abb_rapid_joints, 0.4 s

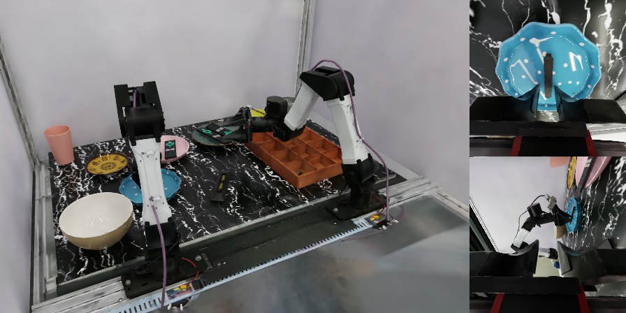R joints 16 117 50 67 -54 90, 377 -36 155, 35 94 0, 0 -1 -100, 39. L joints -8 108 70 -38 4 13, 356 251 28, 25 -10 -96, -37 -93 0, 31. Camera -633 421 705, 78 -37 -51, -44 -90 0
T_ROB_R: MoveAbsJ [15.6,117.0,49.8,66.8,-53.8,89.8], vmax, fine, tool0;
T_ROB_R: g_MoveTo 39.3;
T_ROB_L: MoveAbsJ [-8.4,107.6,70.1,-37.7,3.6,13.1], vmax, fine, tool0;
T_ROB_L: g_MoveTo 30.9;

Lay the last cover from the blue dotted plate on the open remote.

T_ROB_R: g_MoveTo 39.9;
T_ROB_L: MoveAbsJ [-8.4,107.4,68.6,-36.1,4.0,13.1], vmax, fine, tool0;
T_ROB_L: g_MoveTo 30.6;
